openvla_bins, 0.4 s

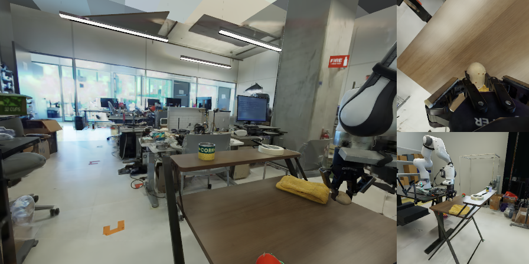R 464 214 520, -5 99 15, -96 -8 26, 33. Camera 329, 6 -99 -16

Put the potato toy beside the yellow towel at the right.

159 132 142 130 99 122 0
